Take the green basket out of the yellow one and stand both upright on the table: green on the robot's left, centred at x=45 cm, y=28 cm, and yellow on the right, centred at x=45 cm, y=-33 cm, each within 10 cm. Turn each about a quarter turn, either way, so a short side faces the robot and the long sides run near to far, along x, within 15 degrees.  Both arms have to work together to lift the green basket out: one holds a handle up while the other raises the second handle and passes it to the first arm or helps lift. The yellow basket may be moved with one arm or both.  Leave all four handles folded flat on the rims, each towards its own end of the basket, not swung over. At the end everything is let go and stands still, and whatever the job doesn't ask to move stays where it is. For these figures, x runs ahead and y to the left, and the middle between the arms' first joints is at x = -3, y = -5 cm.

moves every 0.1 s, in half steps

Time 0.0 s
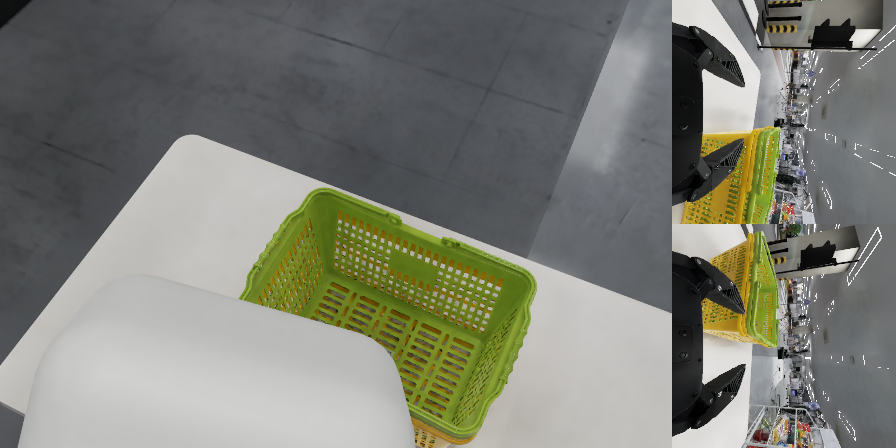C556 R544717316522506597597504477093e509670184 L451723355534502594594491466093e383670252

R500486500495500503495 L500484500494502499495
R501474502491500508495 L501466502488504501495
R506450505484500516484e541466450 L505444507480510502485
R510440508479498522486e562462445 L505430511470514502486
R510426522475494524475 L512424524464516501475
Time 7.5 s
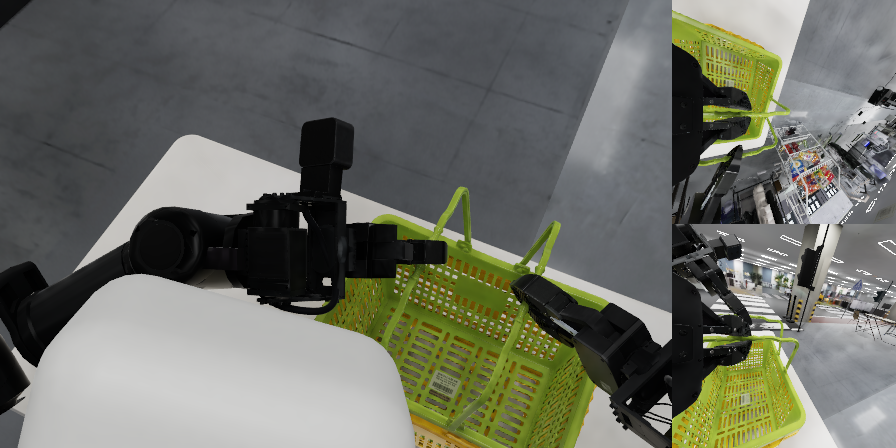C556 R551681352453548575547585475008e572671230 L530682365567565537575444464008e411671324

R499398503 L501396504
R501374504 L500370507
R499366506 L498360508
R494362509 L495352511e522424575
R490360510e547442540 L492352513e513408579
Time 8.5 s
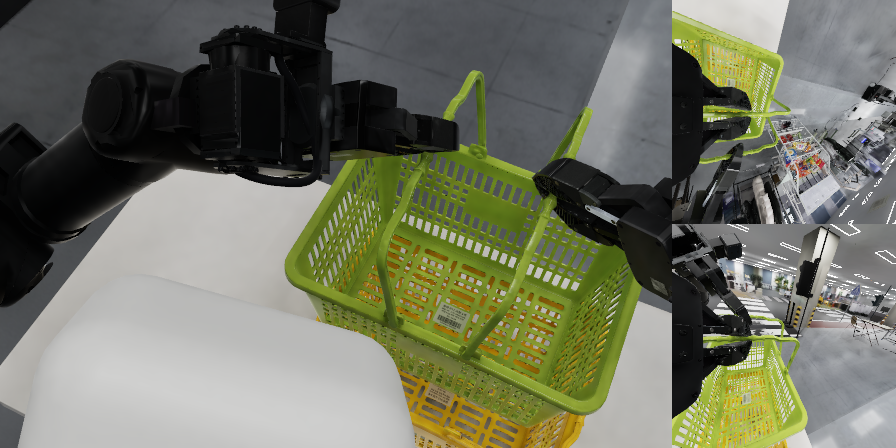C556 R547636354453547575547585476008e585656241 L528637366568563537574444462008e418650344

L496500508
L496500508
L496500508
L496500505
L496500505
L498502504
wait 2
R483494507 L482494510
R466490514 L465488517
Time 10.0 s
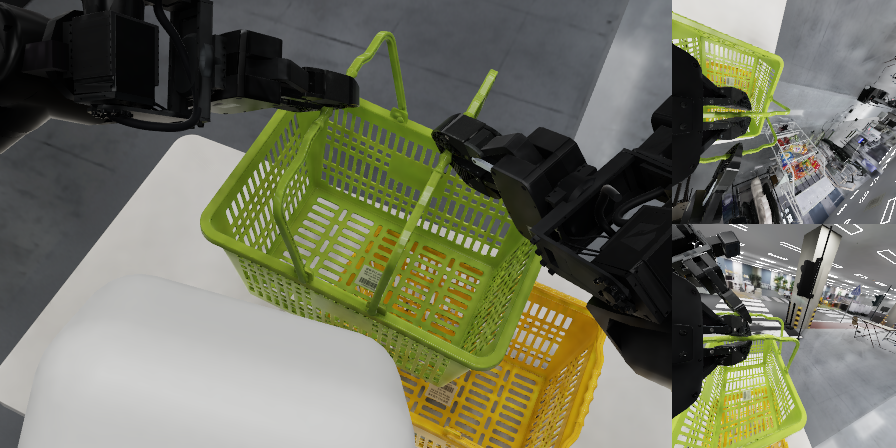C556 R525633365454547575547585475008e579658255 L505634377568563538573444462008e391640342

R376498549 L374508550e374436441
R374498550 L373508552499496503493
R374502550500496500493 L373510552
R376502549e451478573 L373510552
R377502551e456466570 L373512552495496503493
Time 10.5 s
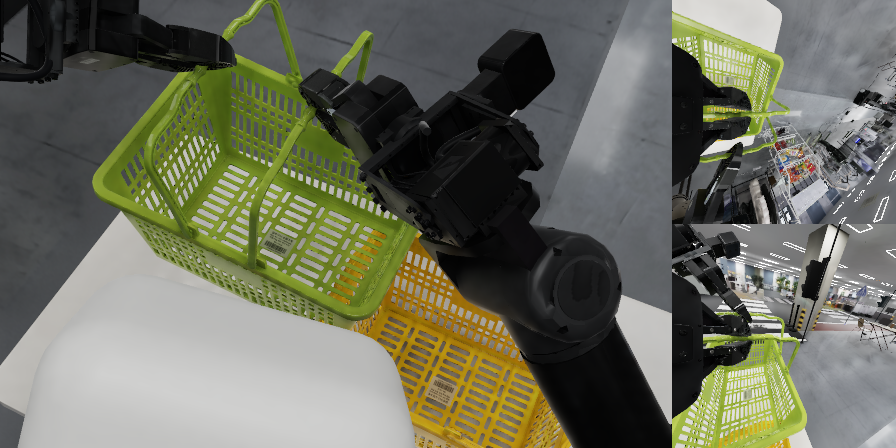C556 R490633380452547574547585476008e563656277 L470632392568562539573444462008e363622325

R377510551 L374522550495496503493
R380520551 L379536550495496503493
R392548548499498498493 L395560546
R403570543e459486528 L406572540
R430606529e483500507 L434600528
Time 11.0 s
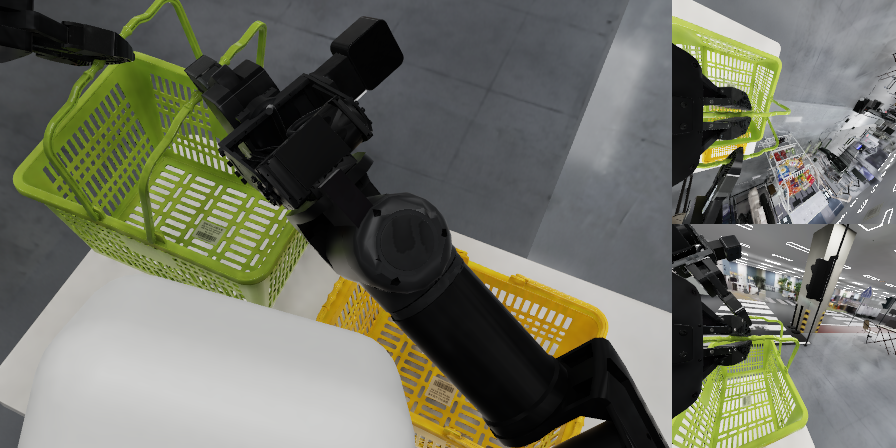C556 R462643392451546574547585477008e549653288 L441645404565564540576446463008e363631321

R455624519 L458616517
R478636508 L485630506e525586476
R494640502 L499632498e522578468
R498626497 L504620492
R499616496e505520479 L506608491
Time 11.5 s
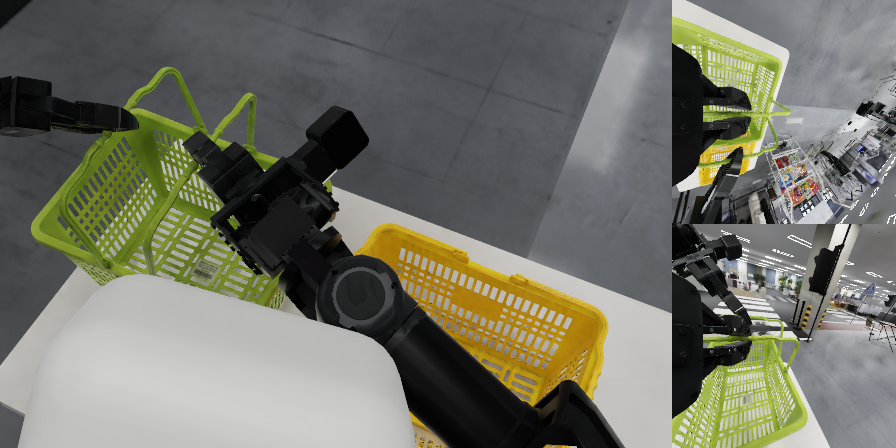C556 R458674394452547574548585477008e547660283 L436677406565565540576446464008e369651316

R501592497e508510487 L508584494e506534469
R502578499 L508568494e487510467
R499556498 L502556492
R498546497 L502550489
R500528500 L505530494e485492486
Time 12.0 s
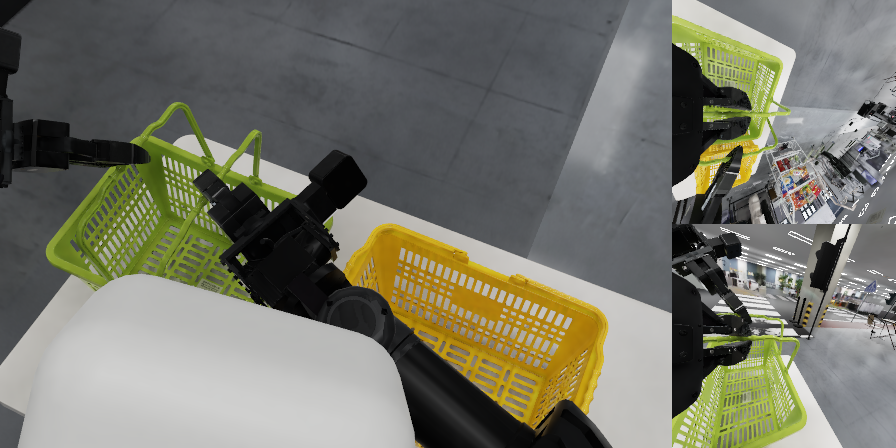C556 R458690394452548574548585477008e547663281 L437691406566564540575445464008e370655311

R500518500 L505518494e480484489
R500508500e506492505 L503510493
R499508498e506492505 L504506492
R499506498 L506504491
R501506497 L504504492
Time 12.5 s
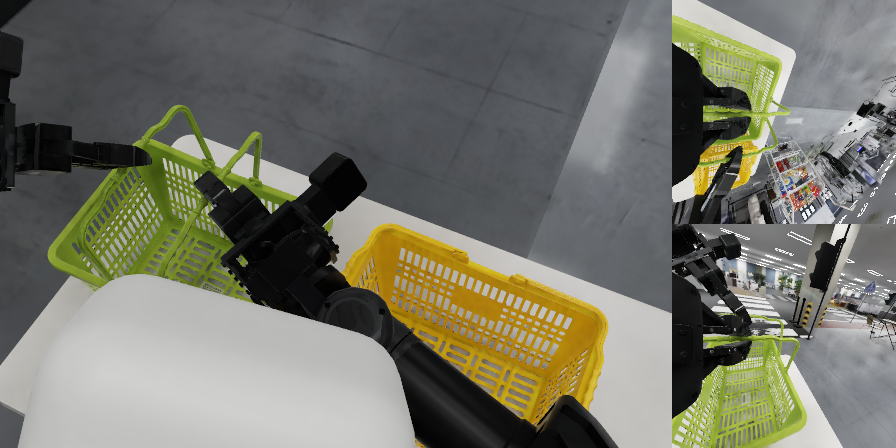C556 R458690394452547574548585477008e548662281 L437692407566564541576445464008e368653310

R501506497 L504504492
R501506497 L504504492
R501506497 L504504492
R499504498 L505504494
R500504500 L504504495
R500504500 L502502496
L502502496
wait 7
R502500499500500500514 L498500501500500500514
R503498498500500500513 L497498502500500500512
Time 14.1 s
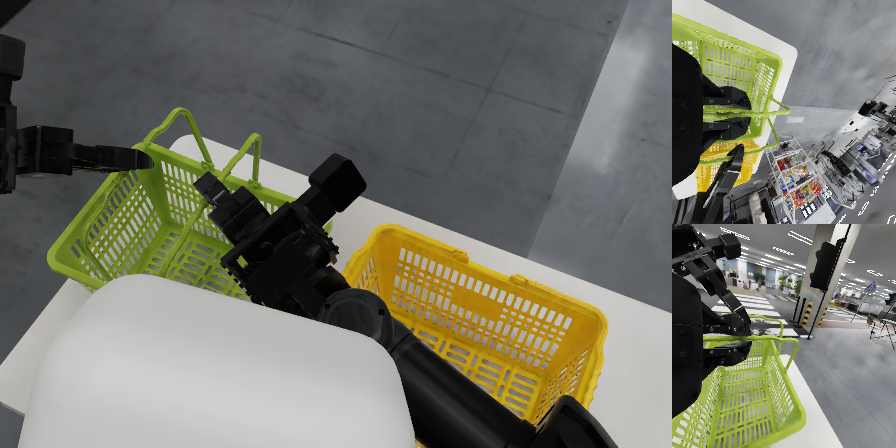C556 R458691394452547574548585477009e548662281 L438692405566564539575444464009e368654310

R513500494500500500510 L493498505500500507510
R519494492 L491494508502502513500
R541504482 L490490510505506528500e480446531
R557514473e555500467 L485490510505508543500e479422544
R573536469495500489500e556492471 L479490512503510554500
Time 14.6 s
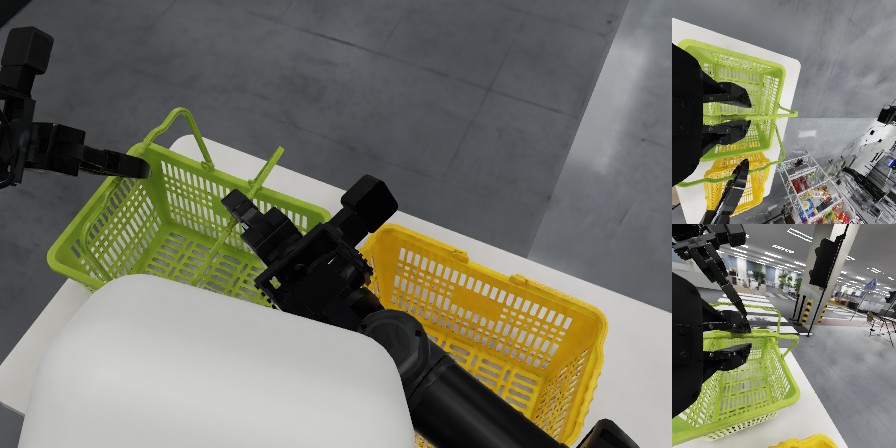C556 R469697388453550573550583475019e556662276 L435696403550580535585464460019e366644317

R573550464490500475500 L478488518503508557500
R562560470488498469500 L471484525504506558500
R554572472486498469500 L469480529505504557500
R545568476488500472500 L471480535505500553500e556478566
R537562477489500474500 L474486533504498551500
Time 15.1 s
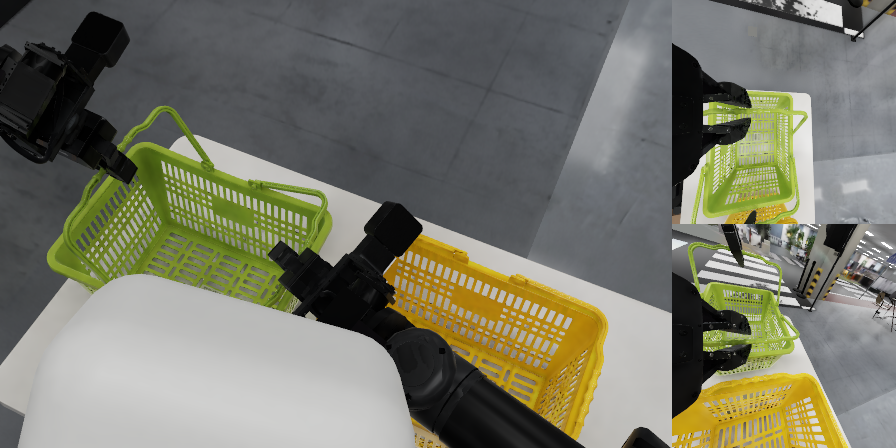C556 R484717380469570565570563465019e562660274 L424698406501595533589514457019e374634333

R522546482492498478500 L470492530503496547491
R512530492494500485500 L475500527502496538491
R506498488497500492505 L466514528502496520492e519482521
R508472480502500499505 L462526529e496480505
R517458471505488494505 L440538537504496502500
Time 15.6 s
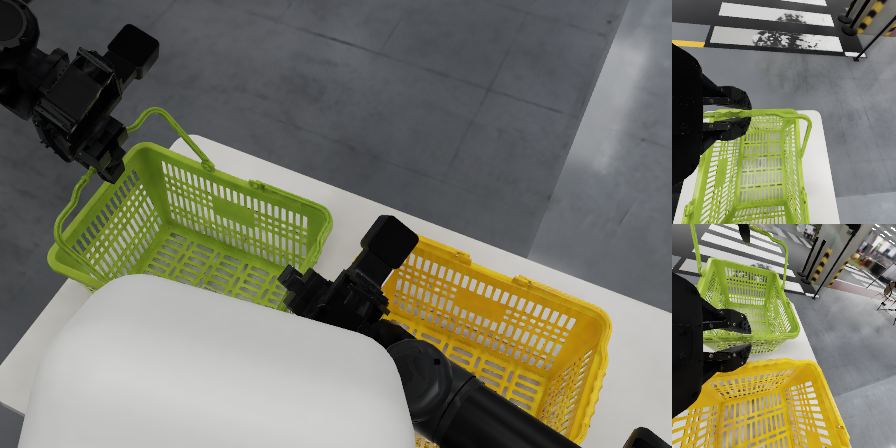C556 R488721374476576561577553464023e565659273 L416704411480592532584533458010e382632339

R519454465508478490500 L437552536
R530448460511470485507e560468471 L449566525
R534450450512464482506e564462466 L464568518
R541450447512464482509 L477554513503498501491e495502496
R546450447513464484507 L485540510503498501491e497496499
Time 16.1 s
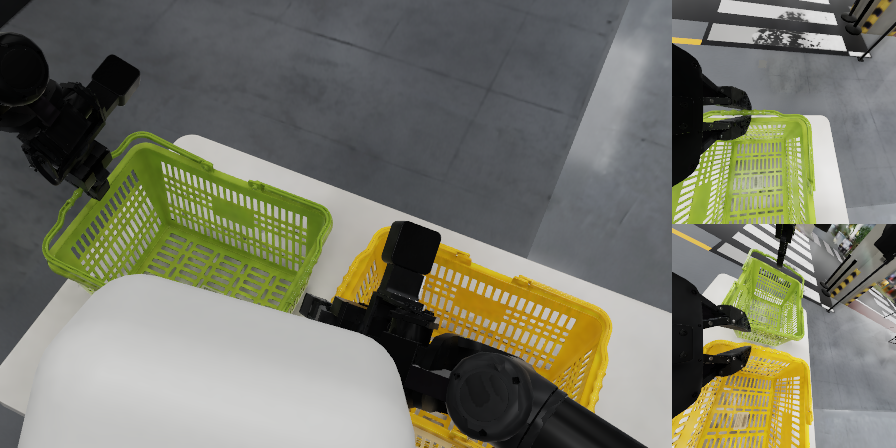C556 R498712360470576558591541492032e580649264 L407721415480592532585533458009e381635338

R548458443512464482510 L495514521503506501492
R548466440512464479507 L503496532503514501492
R549470441514462481505 L520490550503526501492
R551474440512462482500 L534492559504534499492
R553480444511464480500 L554490567504544499492
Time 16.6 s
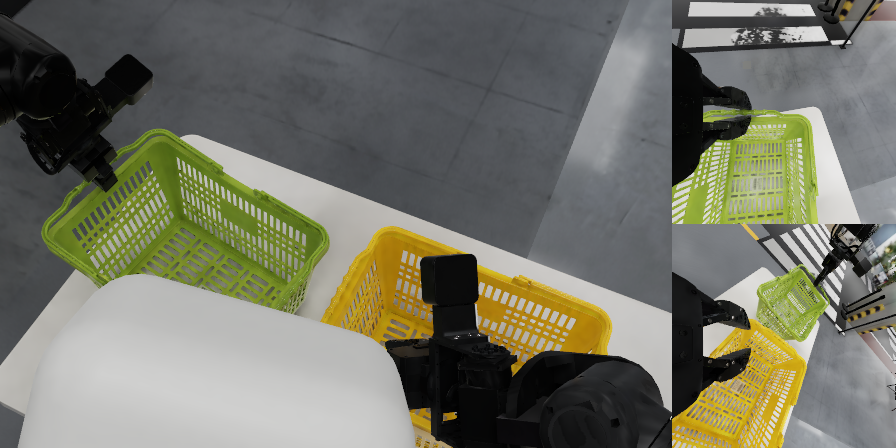C556 R512707344465576554593524527040e593636251 L411722424487593536573533441009e385632341

R549482444511464480500 L565490569504550499492
R547488445511464480500e522470444 L576490564504552499492
R545490449511464480500e516476443 L579490557503554501492
R538494457510464483500 L581490551503554501492
R534498462510464483500 L584490544504552499492
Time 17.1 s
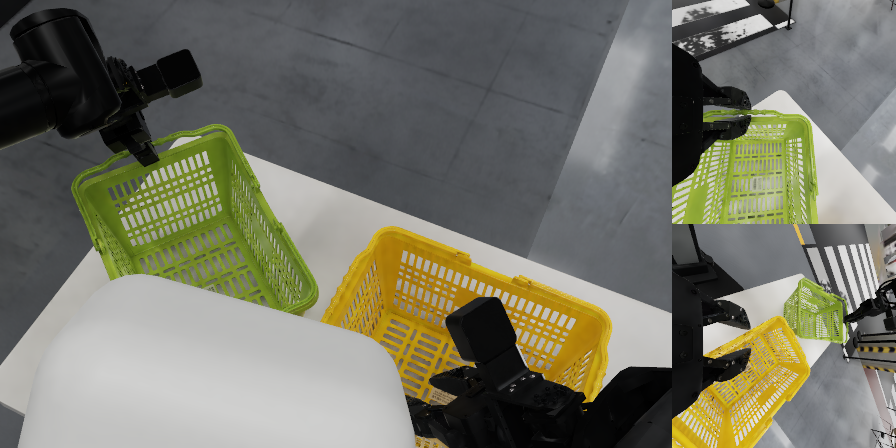C556 R525707330461579548581504558040e598628238 L430722437506592538537533413009e392629346

R530504467511464480500 L587490535503552498492
R524510469511464480500 L590492528502552499492
R513514476509464482500 L593492518503552501492
R506518484510464483500 L596492512503552501492
R497516495510466486500 L596492502502552499492
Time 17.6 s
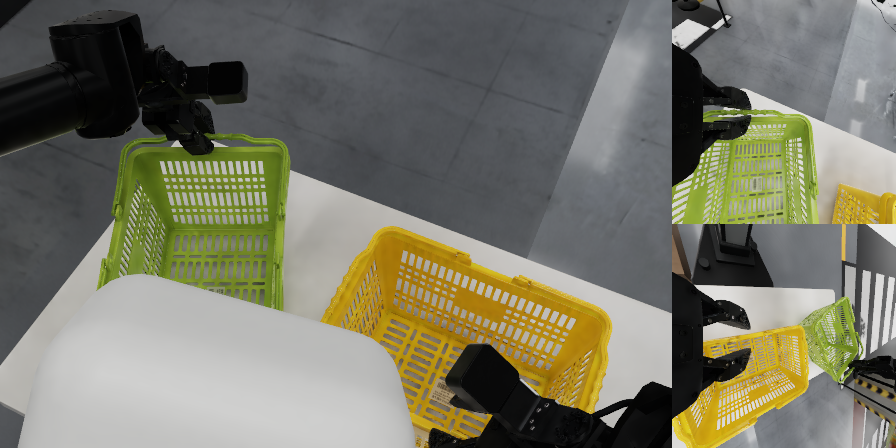C556 R531711325461581543560486579040e599625232 L451722441521592532498534406009e401629349

R492518498505472487500 L594492496502552499492
R489510505506480491500 L582492489502546499492
R489504505504486495500 L571492487502540499492
R493500505503492498500 L550492492502530499492
R493494505 L535492495503520501492
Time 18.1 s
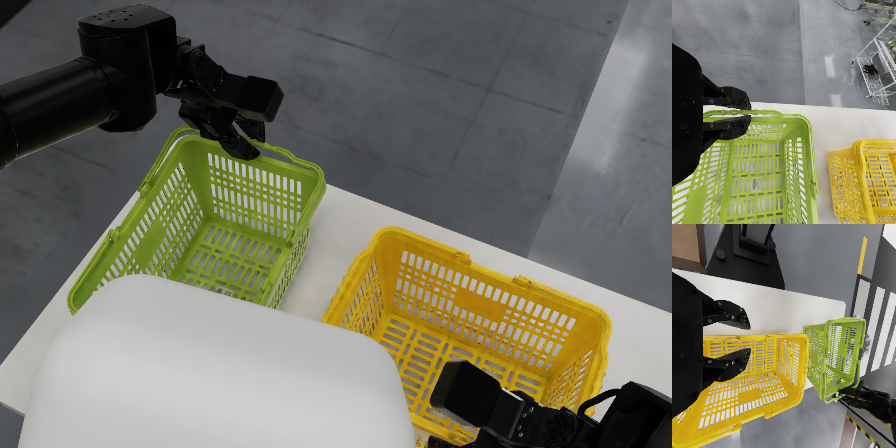C556 R530715324461583540545479587040e599626235 L471722437533592521462534414009e412631351

R495494503 L516492499503510501492
R495494503 L507492503
R495494503 L501492504
R495494503 L501492504
R497494502 L501492504
R497496502 L501492504
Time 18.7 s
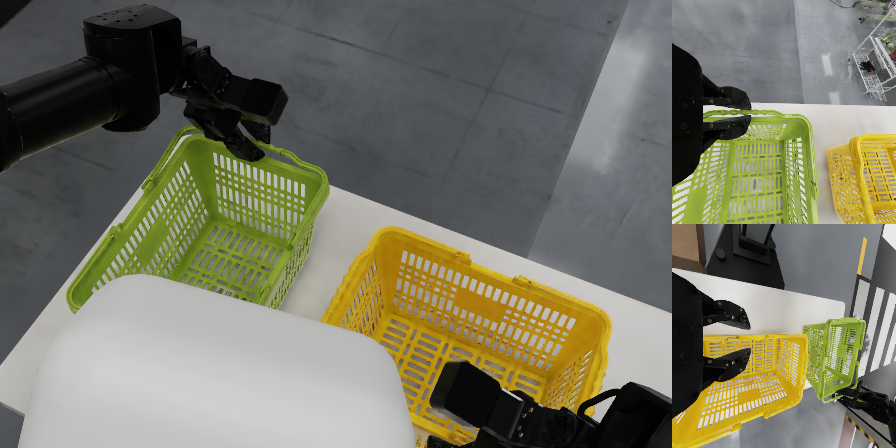C556 R530715324461583540545479587040e599626234 L472722437533592521459534415009e413631352

R496496501 L501492504
R498498501 L501494504
L499496503
hold
hold
R508504494500498500500 L499502503500500500518
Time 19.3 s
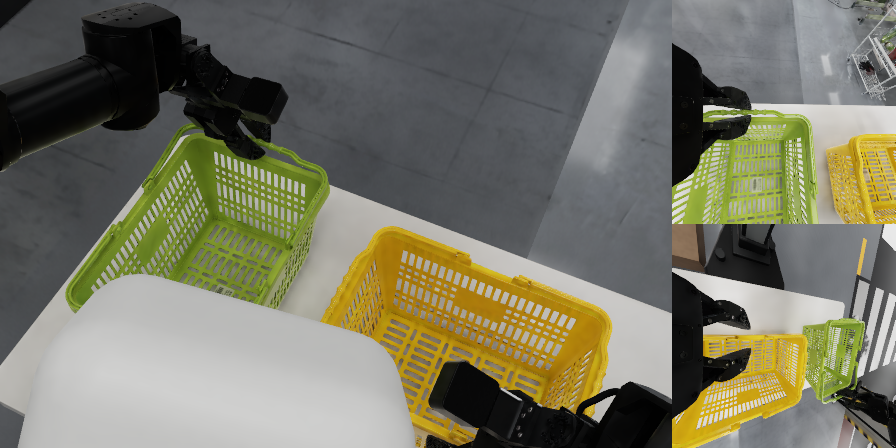C556 R530715325460582540544478587040e599627235 L472722437533592521459534416010e413631352

R516508489500496500500 L499508503500500500518
R506534498 L502510499500500500515
R487556514497498499500 L504512495498500501507
R472564519 L496498491497500499505
R476564521 L493482486
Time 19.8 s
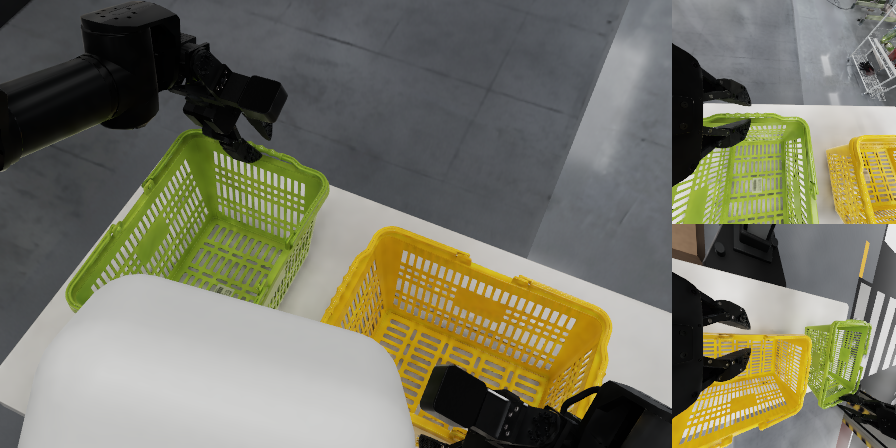C556 R528723327459583539542478588040e598630239 L472721437534592521459535416026e413631352

R479554515 L477454484
R485544510 L470432484
R492526506500500500460 L460420481
R497514502500500500460 L457418476
R500508500499502498471 L459428480
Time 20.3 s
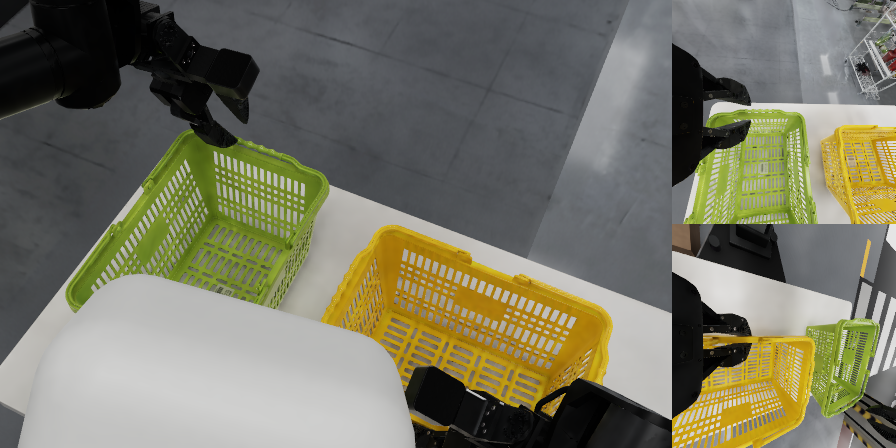C556 R525731331459582539541479588011e595635245 L465706432534592520459534415028e396622349

R502506499499502498490 L463440482
R502506496497500499490 L478468489
R501506494498500501490 L492490498
R502506496e498508494
R501506494 L501504497
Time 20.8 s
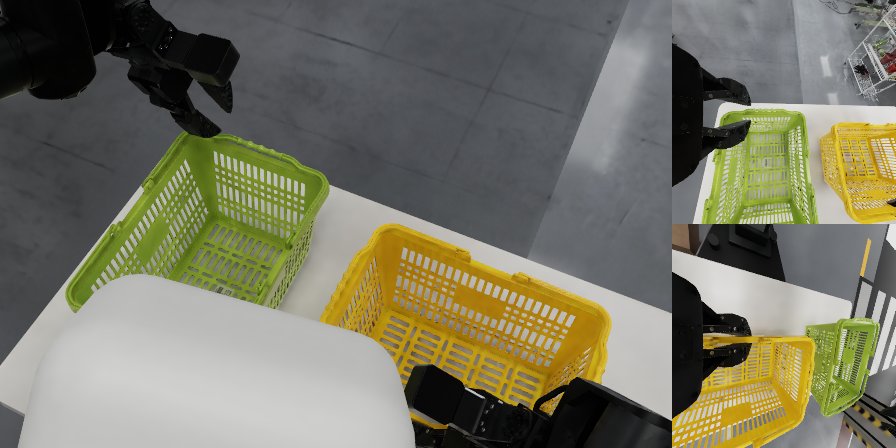C556 R524731331459582540542478588011e595636245 L460698430534592521460534415028e389618347

R501504494 L501504497
R501504494 L501504497
R503506493
R504504495
R502504496
R502504496
R502490496502500496490
R502476496507500495490
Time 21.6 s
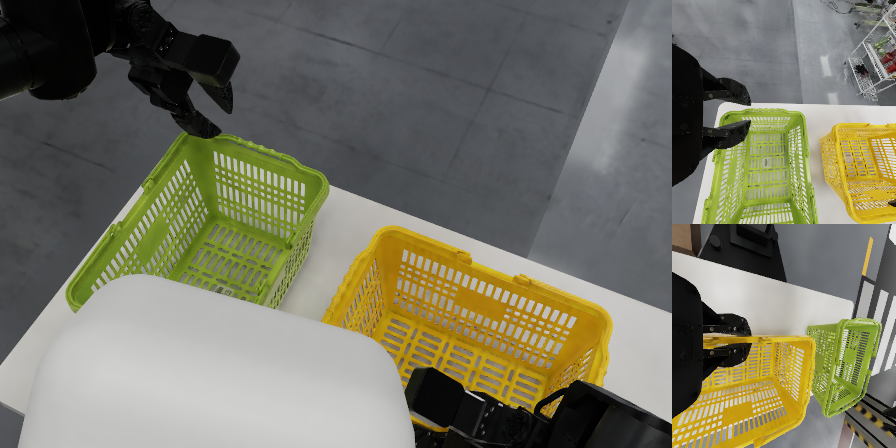C556 R525730330461583540542478588011e595636244 L460698429534592521459534415028e389618347

R499464506508516497490
R499458516508530497490
R497460524507538500490
R502468530506544501490
R510476532506546501490
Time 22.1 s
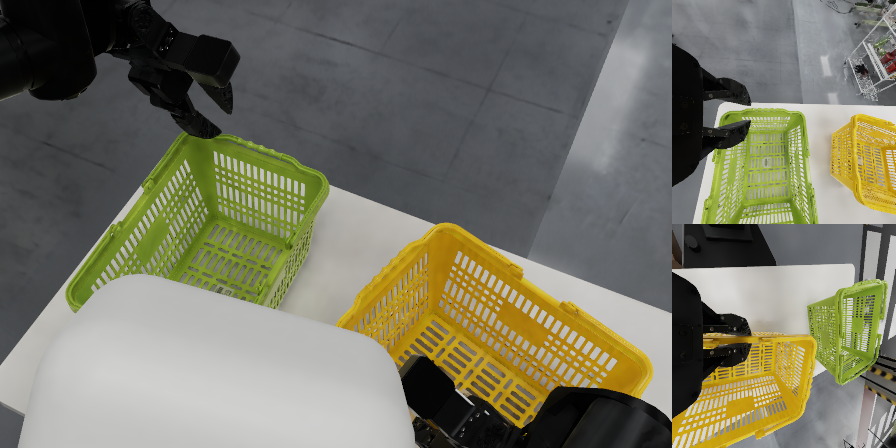C556 R528726331478583551568475569011e594639244 L460698429534592521459534415028e389618347

R519478535506548501490
R531482537506550501490
R537484540504550499490e473550504
R543486538504550499490e473548504
R547488540506550501490
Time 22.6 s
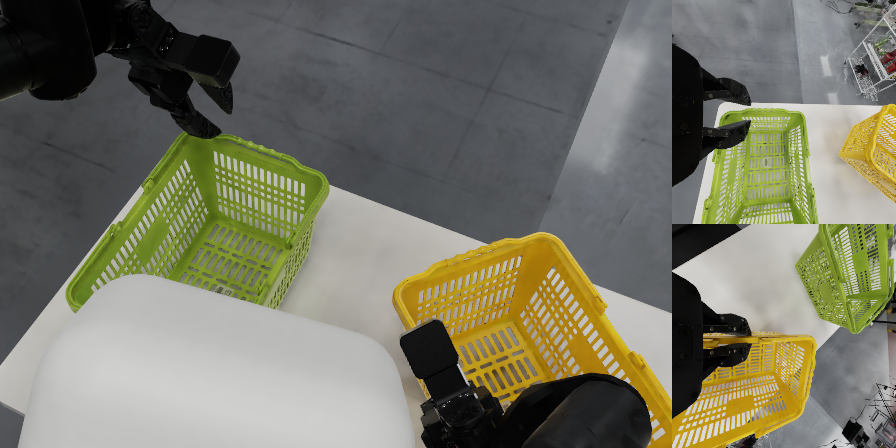C556 R535724336501583556590474536011e588649246 L460698429534592521459534415028e389618347

R558492538506552501490
R562492537503552501490
R566494535503552501490
R569492537504552499490
R574498534503552501490
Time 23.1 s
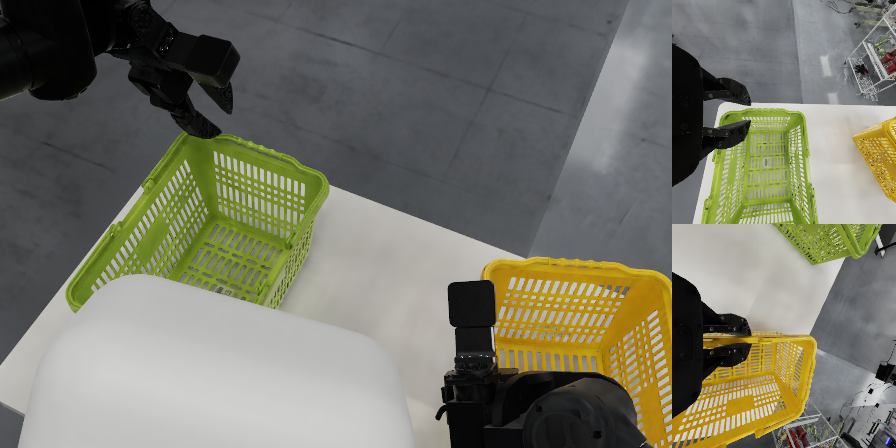C556 R552724344529583549596474488011e583656248 L460698429534592521459534415028e389618347

R578500531503552501490
R571506526503546498490
R562512523502538499490
R537520515503522501490
R523522508504510502490
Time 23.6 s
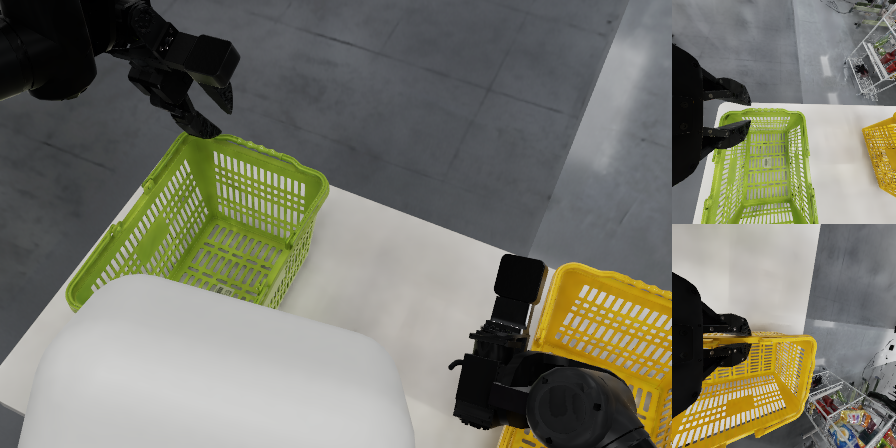C556 R566729348542582539588474460011e579660251 L460698429534592521459534415028e389618347

R508518504
R505512504
R505504504
R502500503
R502498503
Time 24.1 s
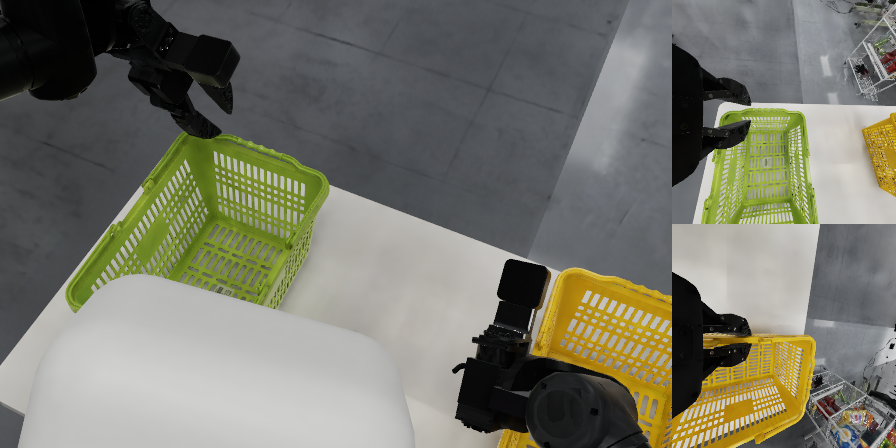C556 R566731348542582539588475459011e578661251 L460698429534592521459534415028e389618347

hold
hold
hold
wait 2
R500498500500500500528
R500498500500500500527
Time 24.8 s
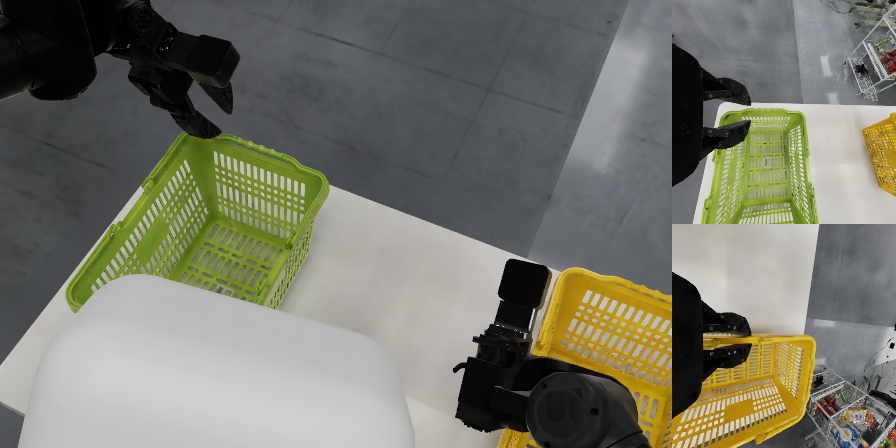C556 R567731348542582539587475458021e578661251 L460698429534592521459534415028e389618347

R496492498500500500522
R494486495500500500509
R484466487
R475450478
R466436475
